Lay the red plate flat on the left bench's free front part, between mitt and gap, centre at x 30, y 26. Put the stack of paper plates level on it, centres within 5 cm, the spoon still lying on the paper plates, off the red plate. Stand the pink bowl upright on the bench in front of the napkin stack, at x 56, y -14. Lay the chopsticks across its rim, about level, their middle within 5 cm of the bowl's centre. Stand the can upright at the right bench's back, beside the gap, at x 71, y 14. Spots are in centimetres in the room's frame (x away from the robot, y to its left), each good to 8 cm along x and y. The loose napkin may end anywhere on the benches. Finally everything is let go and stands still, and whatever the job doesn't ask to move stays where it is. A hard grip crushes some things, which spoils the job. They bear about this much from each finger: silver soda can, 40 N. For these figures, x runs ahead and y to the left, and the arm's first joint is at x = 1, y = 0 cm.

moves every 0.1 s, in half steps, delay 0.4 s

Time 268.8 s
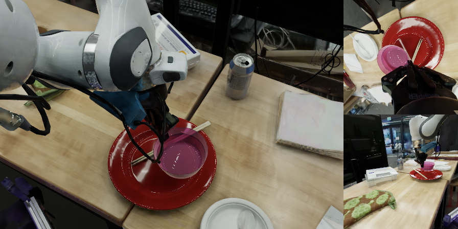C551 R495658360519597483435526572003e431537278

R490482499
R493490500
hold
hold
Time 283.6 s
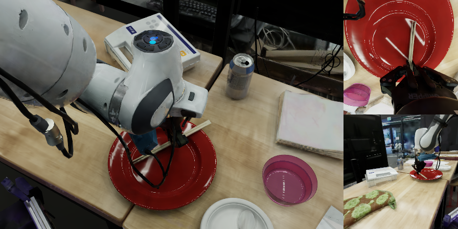C551 R501675369510599505452500588012e441539289

R490428492
R486440492
R484462493
R484478493
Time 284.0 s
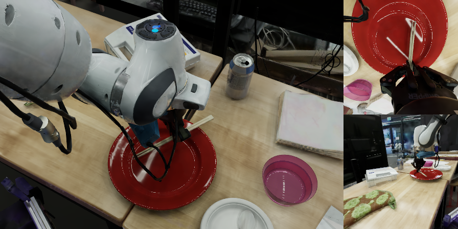C551 R502667369511599504453501588012e438538286

R485488495
R485492495
R485494495
R488492496
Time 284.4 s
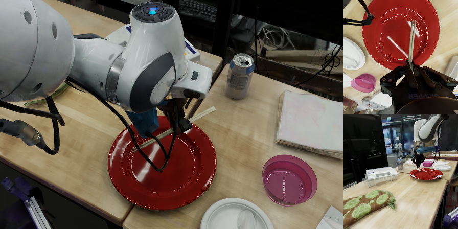C551 R502662369512599504453502588012e436538283

R491494496
R492496495
R493500497
R495502496
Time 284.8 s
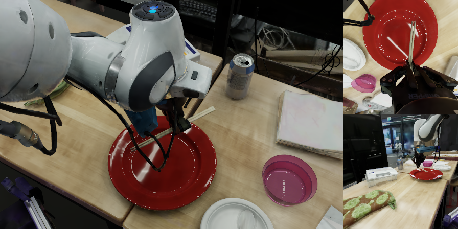C551 R501661369510599504454501589012e435538282

R497502499
hold
hold
hold
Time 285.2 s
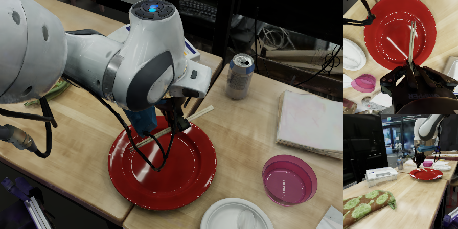C551 R501661368510599505452500588012e434537281

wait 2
R512502497502504499490
R521502492500506500490
R545500482501514502490
R568500473499522503490
R587500466500528504490
R599500463499532505490
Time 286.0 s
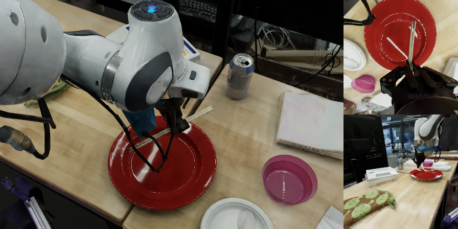C551 R501661367510599505453500588012e434537281

R597504467497532507490
R598506469495532508490
R598508469495532508490
R598510469495532508490
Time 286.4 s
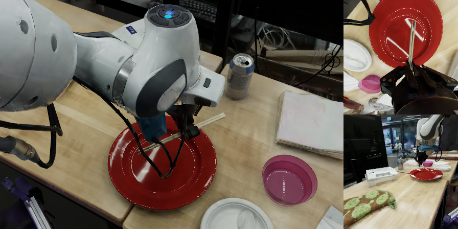C551 R510660362509599506463498593012e436538281

R600510468494534506490
R602510468492534507490
R599510470494534509490
R601510469495534508490
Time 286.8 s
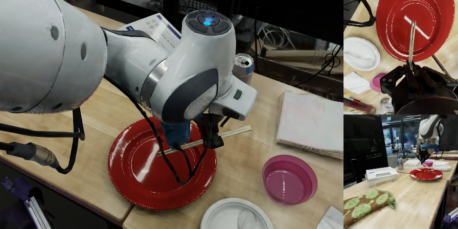C551 R524659355506600504477497597012e441538283

R604510467495536508490
R601512467495534508490
R601514467494530506490
R600516468494526506490
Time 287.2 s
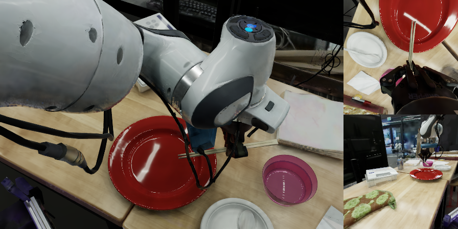C551 R535659350504600503490497599012e446539286

R593518472494524506490
R574518479494520506490
R565520484494514506490
R557520486495510503490
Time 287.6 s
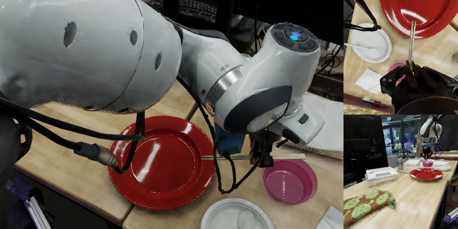C551 R549659344502600502504497600012e453541290

R553520487495508503490
R546518486497508502490
R541516487498506504490
R535516488498504504490
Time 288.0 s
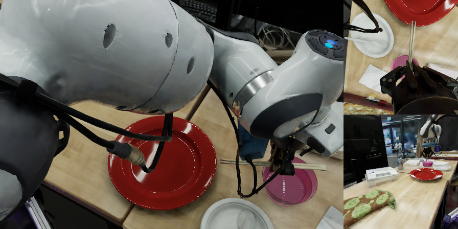C551 R556660341501600502510498600012e457543293

R533516489
R533516489
R533516489
R529516490
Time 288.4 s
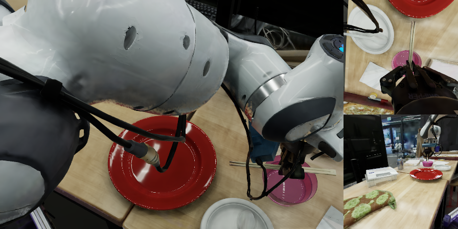C551 R560661340501600501512498599012e460545294

R524514493
R517514494
R516512495
R514512496
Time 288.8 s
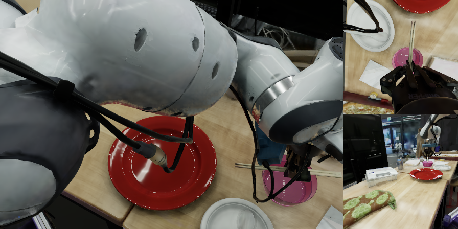C551 R563661339501600501513498599012e462545295

R514512496
R514512496
R511510498
R505506501
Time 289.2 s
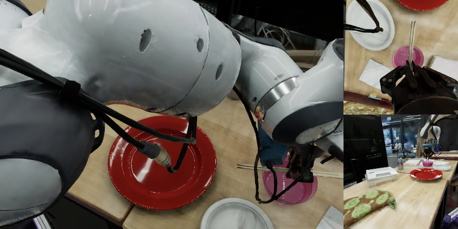C551 R564662338501600501513499599012e463546295

hold
R498498504
R495496503
R496496500
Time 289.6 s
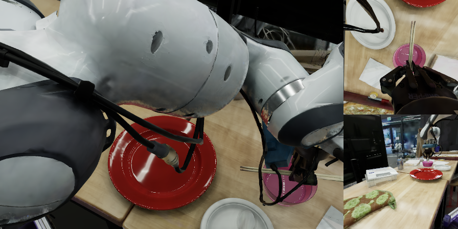C551 R566663338500600500513500599012e465547296

R496496498
R496496498
R496496498
R495496499
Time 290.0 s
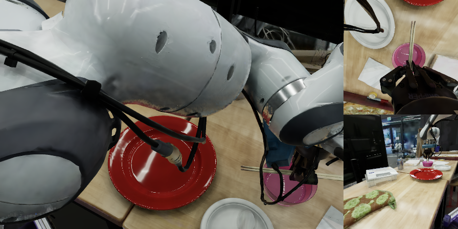C551 R566664338500600500512500599012e465547297

R495496499
R495496499
R495498499
R495498499
R495500499
R496502498
R497502499
hold
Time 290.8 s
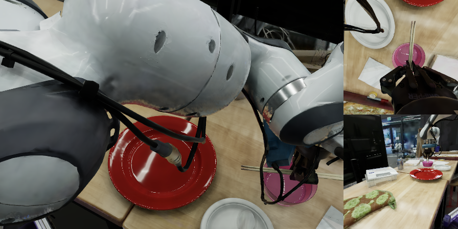C551 R566663338500600500513500599012e465547296

hold
hold
hold
R503502501
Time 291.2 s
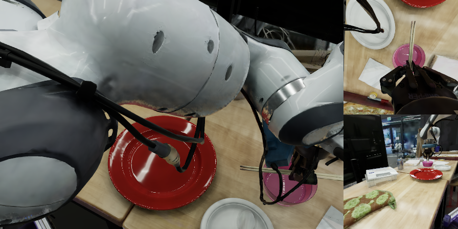C551 R565663338499600500513500599012e465547296

R501504502
R501508502
R503514501
R504520502
R507524503
R509526504
R513528506
R513526506
R516524507
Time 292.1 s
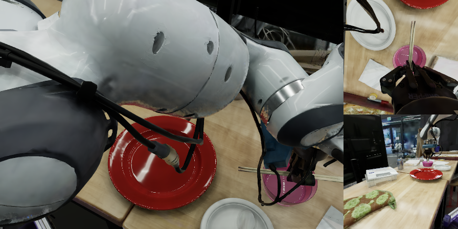C551 R564664338498600500513500599012e465547296

R516520507501500497516
R516516507501500497516
R516514507501500497516
R516514507501500497507
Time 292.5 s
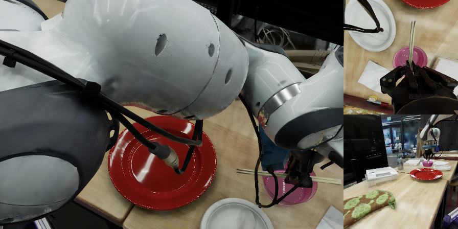C551 R564666338498600500513501599012e465547296

R516512507
R515512505
R512508504
R509504504
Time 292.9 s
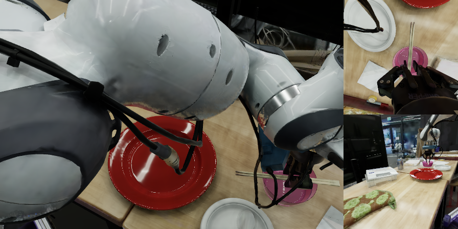C551 R564667338498600500513500599028e466548297

R507500503
R505496501
R503496501
R500486500
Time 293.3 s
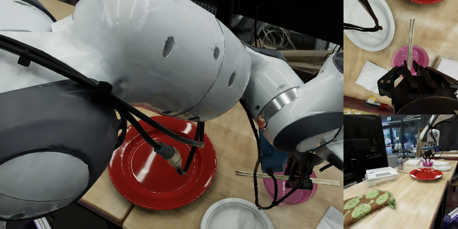C551 R565669338499600500513500599027e467548297

R497478499
R490454499
R481432500498498501500
R455418506493492500500
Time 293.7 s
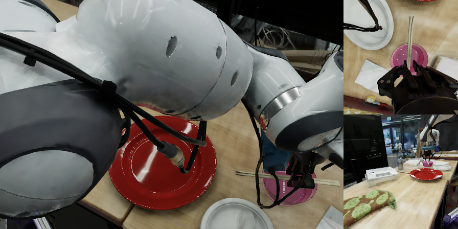C551 R566668339500600500513500599027e467549298

R430412512487486498500
R405432518482480497500
R388454519478478495500
R384476514478480495500
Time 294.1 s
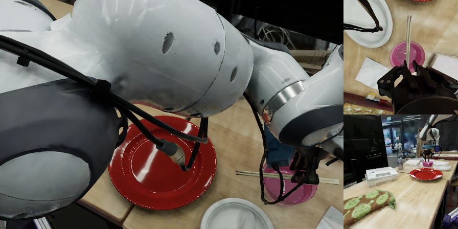C551 R567662340501600501512499599027e465547297

R382488511478480495500
R385492507477480493500
R386490506477478493500
R385490507478478490500
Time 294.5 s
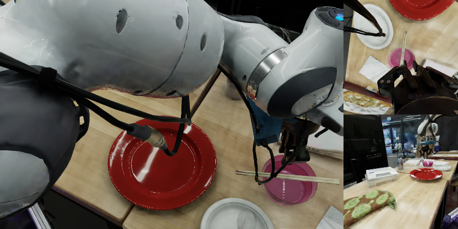C551 R555654347505600493498507600027e457543294

R386488506478478490500
R388488505478478490500
R390488504478478490500
R392486503478478490500
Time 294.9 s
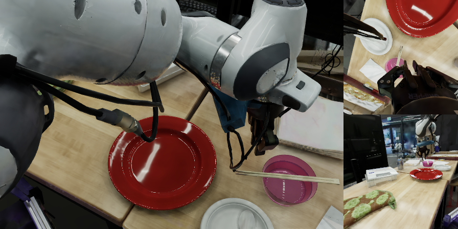C551 R543655352508599486488515598027e451541293

R394488503477478488500
R397486504478478487500
R399488503478478487500
R402486504478478487500
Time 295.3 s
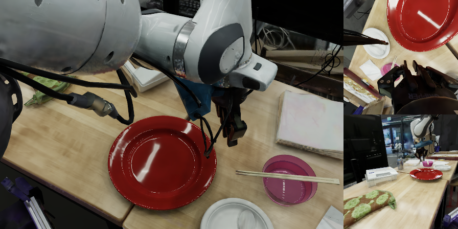C551 R528654357514597479476524594027e445540291

R403486503477478486500
R406486503477478486500
R409486504479478485500
R412486505479478485500
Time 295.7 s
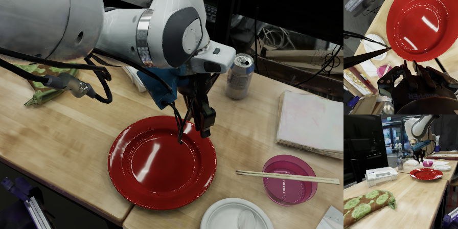C551 R513654363520594473465533588027e441539290

R414486505479478485500
R417486506478478483500
R418486508478478483500
R418488512478478483500
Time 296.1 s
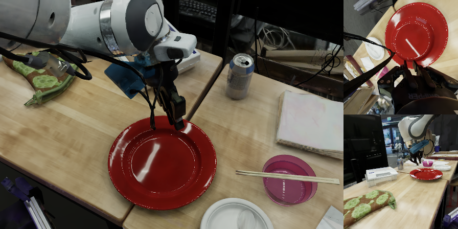C551 R499654368527591467455542579027e438539291

R421490515478478483500
R424490521478478483500
R424492525478476483500
R431492525480478482500
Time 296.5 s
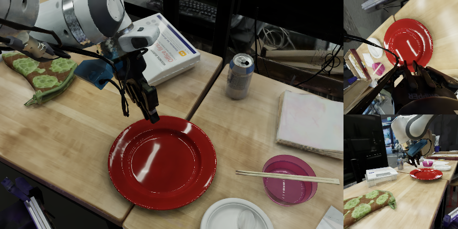C551 R484653371535586463447550569027e435539293

R440506525478480479500
R454516521478484476500
R465522516478488476500
R483526510481494476500
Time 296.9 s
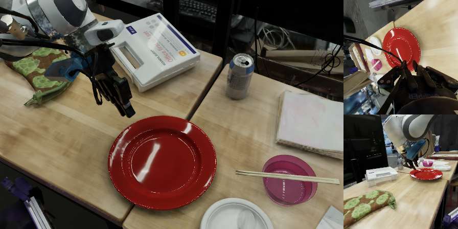C551 R470653375544581461441558556027e433540297

R495526508484496477500
R506522506487498478500
R509516504490500480500
R508510502491500482500
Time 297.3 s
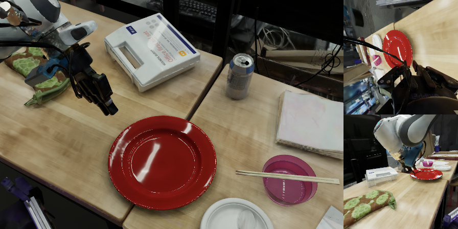C551 R462657378552574458441567545027e434542304

R508500502494500483500
R510498501494500483500
R512500500496500481500
R511502498496500481500
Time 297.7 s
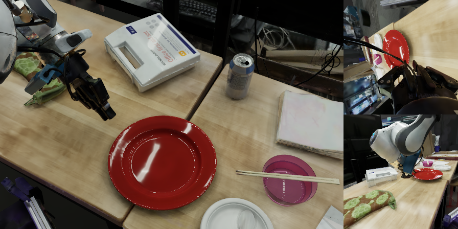C551 R461662378556568454444573540027e435545312

R511500498497500483500
R511494498498500485500
R512490500499500487500
R512486500499498487500
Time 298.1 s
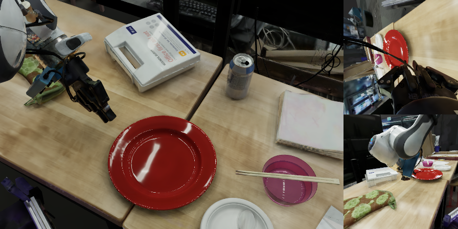C551 R461664378558566452446575538027e436547315

R512484500500498488500
R511484498500498488500
R508486498499500491500
R506490499500500493500
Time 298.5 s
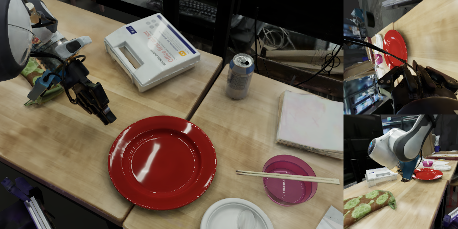C551 R461665378559565452448576538027e436548317

R504496500
R504498500
hold
hold
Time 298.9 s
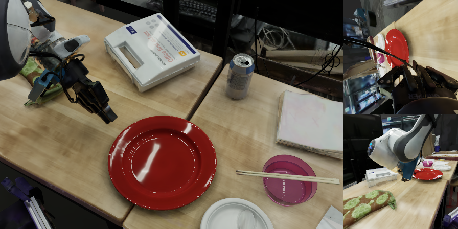C551 R462663378562562452451579537027e435548317

hold
hold
hold
hold
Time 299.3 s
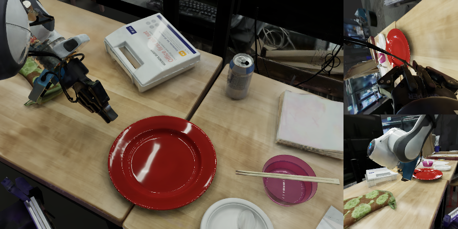C551 R463663378563561452452579537027e435548318

R501506497497500499500
R504512495496500498500
R511526491493500492500
R518538487491500489500
R524546481490500487500
R529548478490500487500
R531540474492500491500
R533530473497500495500
R530518472
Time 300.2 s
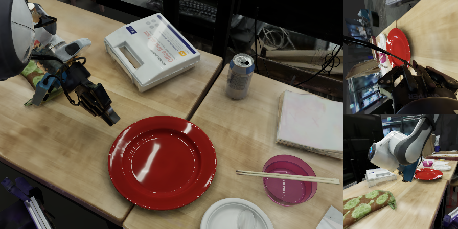C551 R465667377565557450455582535027e436549320

R527514474
R521512480
R516512483
R510510489
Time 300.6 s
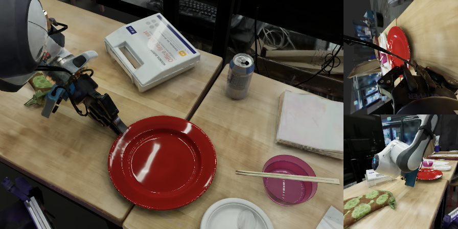C551 R470671373568552448458585531027e437552324

R506508491505500504500
R505506492505500504500
R503506493505500504500
R503506493505500504500
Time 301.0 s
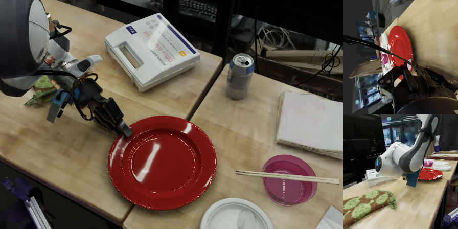C551 R472672372568551447459586530027e438552324

R503504493
R501502495
R498500497
hold
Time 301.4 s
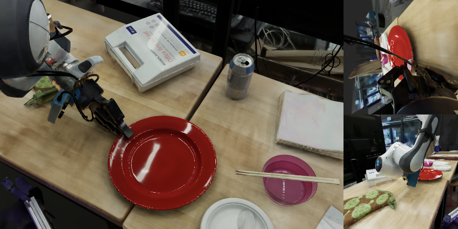C551 R472673371567552447459586531027e438552323

R496500500500498500473
R498500501500500500473
R499500503500500500476
R503498501499500498486
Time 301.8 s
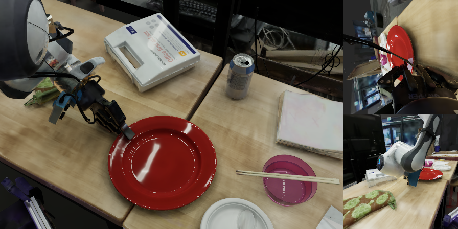C551 R473673371567553448458585532027e438551322

R503498501499500498490
R503498501499500498490
R503498501499500498490
R503498501
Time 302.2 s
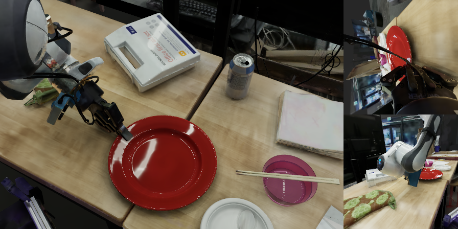C551 R472673371567553449457585532011e438551322

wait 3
R500496500498502497490
R500492500495502496490
R500480500492502491490
R497472502489502486491
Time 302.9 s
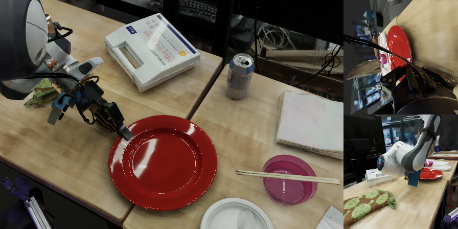C551 R472673371568553449458585532010e438551322

R495458503484500482491
R491450505482500478493
R489448509482500478494
R490442511482500478494
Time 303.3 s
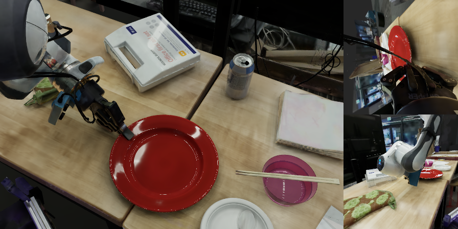C551 R474670370569549447461587530008e438551322

R493446511483500480494
R496450509485500483494
R497462507490500487494
R497470507492500491494
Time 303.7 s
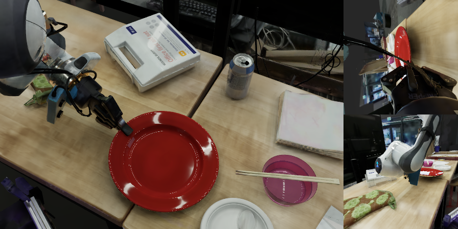C551 R473664369573540444469592524006e437552324

R498476504493500492494
R498478504493500492494
R498478504491500494494
R498478504493500492494
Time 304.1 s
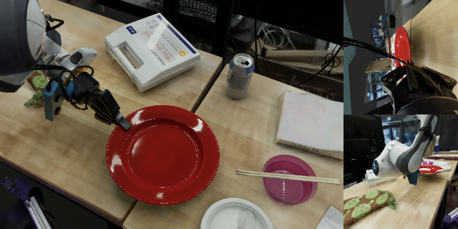C551 R473661370574535443473594522006e436553325

R496482505494500494494
R499488505
R499494503
hold
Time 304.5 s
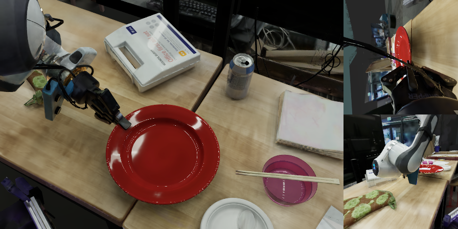C551 R473660370575533442474594521006e436553325

hold
hold
hold
hold
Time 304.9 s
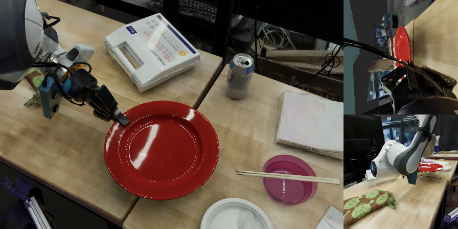C551 R472658371575531442476595520006e435554326

hold
R494500501498496501494
R485500502500494500494
R464500506500488500494
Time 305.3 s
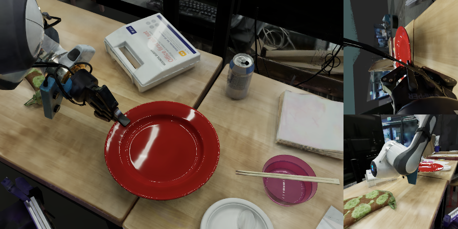C551 R473658371575531442476595519006e435554326

R444500508500482500494
R423502512500476500494
R410502510500472500494
R423500505502476499494
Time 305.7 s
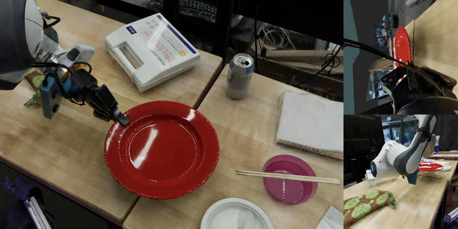C551 R470658372577531444475595518006e433554326

R422500503502476499494
R422502503503474498494
R418502503503474498494
R412506505505474497494
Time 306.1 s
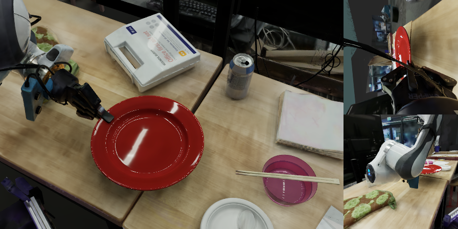C551 R459659374582531452472595514006e430554326

R408508507505474497494
R417512506506478499494
R417520506507482500494
R418526508507486503494
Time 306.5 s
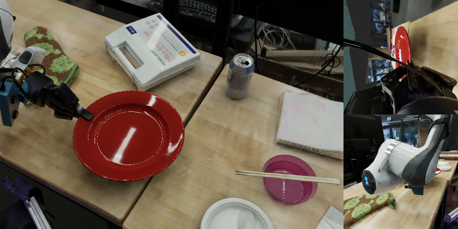C551 R445659377588532465469595509006e424554326

R432524508507490503494
R440532509509494506494
R449534508508498509494
R455536506509500511494
